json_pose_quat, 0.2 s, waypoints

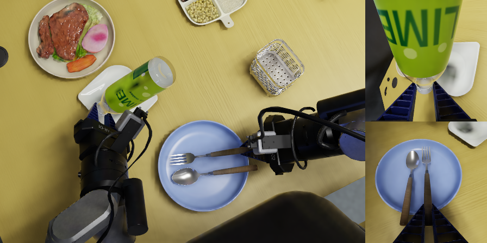R 214 -168 54, 24 67 -70, 94 -34 -1, 14. L 428 72 110, 80 -27 -54, -59 -48 -64, 29. Camera 183 2 1008, 16 -8 -98, -45 -89 0
{"right": {"position": [0.214, -0.168, 0.054], "rotation": [0.224, -0.756, -0.528, -0.315], "gripper": 0.014}, "left": {"position": [0.428, 0.072, 0.110], "rotation": [0.131, -0.726, 0.493, -0.462], "gripper": 0.029}}

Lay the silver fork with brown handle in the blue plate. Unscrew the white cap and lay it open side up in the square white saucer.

{"right": {"position": [0.214, -0.168, 0.055], "rotation": [0.224, -0.757, -0.527, -0.315], "gripper": 0.028}, "left": {"rotation": [0.132, -0.724, 0.494, -0.464], "gripper": 0.000}}
